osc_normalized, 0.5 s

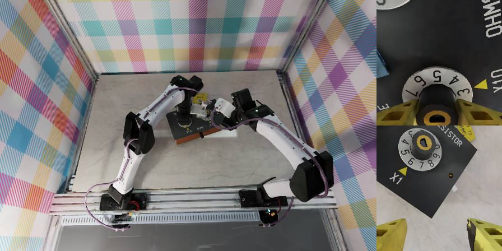R 325 -161 174, 51 23 -83, 78 -54 33, 56. L 347 31 122, 1 0 -100, -100 0 -1, 32. Camera -162 21 959, 49 -1 -87, -2 -100 -1

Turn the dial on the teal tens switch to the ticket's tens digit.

[0.000, 0.000, 0.000, 0.000, 0.000, 0.000, -0.13, 0.001, -0.004, 0.006, 0.001, 0.014, 0.009, 1.00]
